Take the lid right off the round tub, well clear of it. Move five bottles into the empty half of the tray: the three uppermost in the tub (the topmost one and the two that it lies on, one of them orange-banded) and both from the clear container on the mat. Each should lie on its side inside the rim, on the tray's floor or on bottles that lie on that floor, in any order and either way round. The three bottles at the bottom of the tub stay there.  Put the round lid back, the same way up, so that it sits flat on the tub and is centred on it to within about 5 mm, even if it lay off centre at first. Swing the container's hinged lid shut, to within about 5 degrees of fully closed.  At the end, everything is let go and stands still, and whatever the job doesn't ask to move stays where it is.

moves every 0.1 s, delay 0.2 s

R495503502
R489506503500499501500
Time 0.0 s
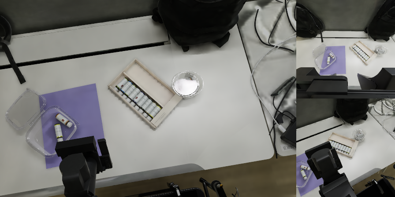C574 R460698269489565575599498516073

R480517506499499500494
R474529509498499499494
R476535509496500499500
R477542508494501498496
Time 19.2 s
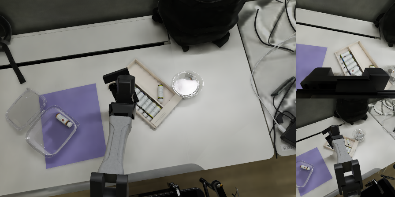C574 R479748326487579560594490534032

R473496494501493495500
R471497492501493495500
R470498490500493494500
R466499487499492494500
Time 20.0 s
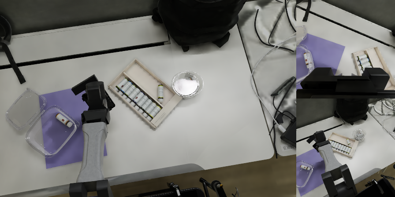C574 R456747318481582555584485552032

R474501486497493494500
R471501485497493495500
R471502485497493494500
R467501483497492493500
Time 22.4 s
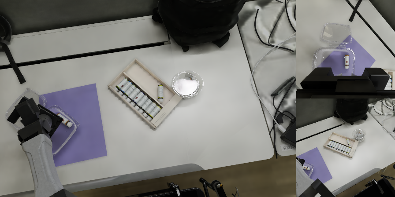C574 R415744298477590538556481581032

R500515503499501497500
R500513503
R499507502
R498500503
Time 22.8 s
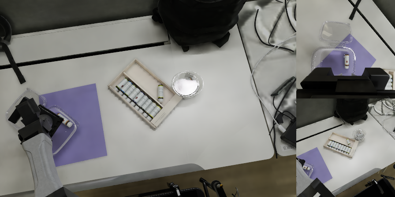C574 R415747298480591536556481581032

R497495503
R498496503
R499498501
hold
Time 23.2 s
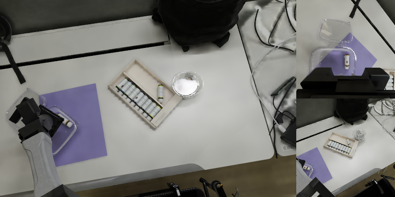C574 R415747299480591537556480580032

hold
R498503502
R496507504
R492516509
R488526512
R487534514499501500500
R489536512
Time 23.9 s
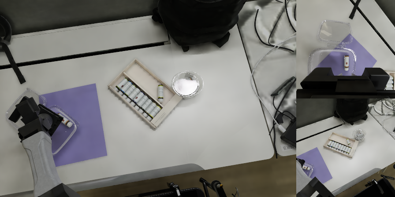C574 R413750301480590537556479580032

R493526509
R496520508
R497516509
R496514510
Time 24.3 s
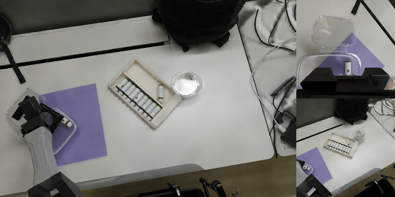C574 R411761303481592535556481581032

R499516508
R501516506
R502514506
R503512505
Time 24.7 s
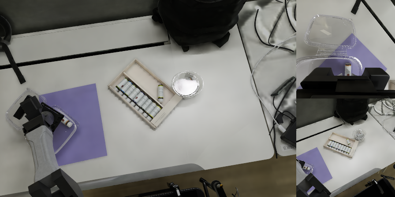C574 R410764305480591536556480581032

R502512505
R502511505
R502510505
R502510504
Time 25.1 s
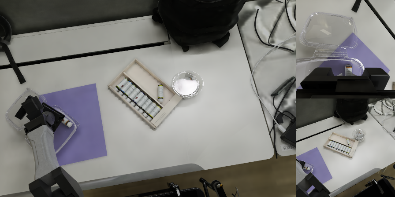C574 R409767306480591537556480580032

R503510503
R503508502
R503507502
R503506501499501500482
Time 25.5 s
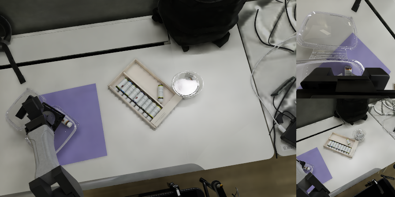C574 R409768307480591537556480580032

R503505501499501500482
R504505500499501500492
R504505500499501500494
R504505500499501500494
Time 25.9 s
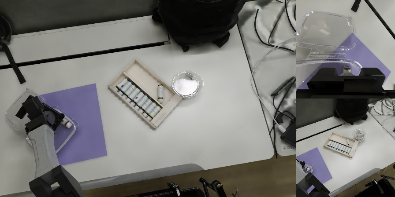C574 R409768307480591537556479580021

R503505500499501500494
R503504499499501500504
R502504499
R502504498
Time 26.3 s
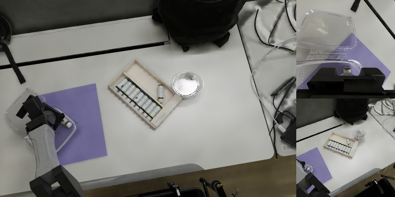C574 R409768307480590537556480580021

R502504498
R502504498
R502504498
R502504498
R502504498
R502504498
R502504498
R502504498
R502503498
R501503498
R501498499
R500493500501500500500
R499479502503500502500
R497466504504500503500
R495449502505499503500
R493433500506499503500
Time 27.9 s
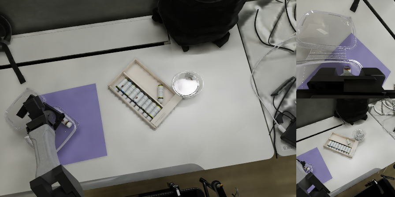C574 R409768308479590538557480580021

R495415498506500503500
R493418501507500504500
R490423507509500505500
R491417507510500505500
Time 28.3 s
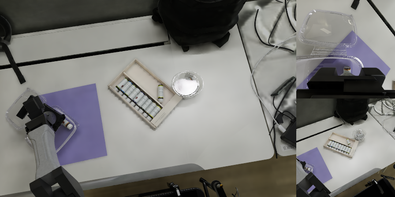C574 R411763305481592534557482580021

R492428505509500505500
R505428508509503504500
R517427513511506504500
R515432514511506504500
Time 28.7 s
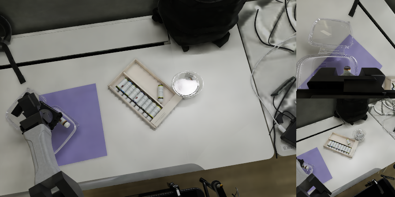C574 R411756305481591535557481580021

R511435514511505504500
R515444514512506504500
R521452516512508504500
R528455519513509504500
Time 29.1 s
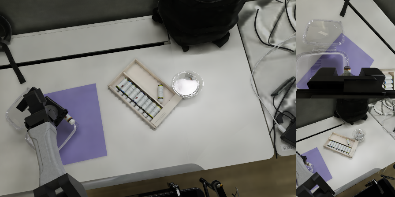C574 R419751308484591539563479575021

R523454521513508504500
R525454525514509504500
R524454526515509504500
R527456526516510503500
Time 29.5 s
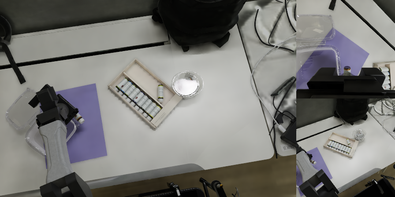C574 R430753311488591541570478568021

R521455523515508503500
R524454525515509503500
R526453528516509503500
R529455529516510503500
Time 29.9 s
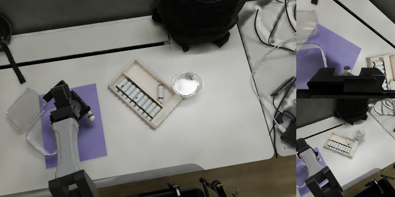C574 R441755315493589544576476560021

R523456525515509502500
R525457526515509502500
R526460526515509501500
R529463527515510501500
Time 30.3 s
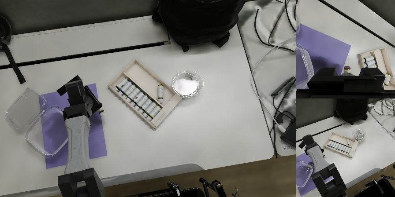C574 R452754320498587549582473550021

R525464524513508501500
R527468525512509501500
R528471525512509500500
R531474528512510500500
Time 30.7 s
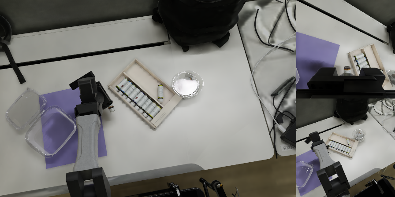C574 R463753324503584554587471540021

R524473527512509500500
R527471530513509500500
R529468531513510500500
R532468534514510500500
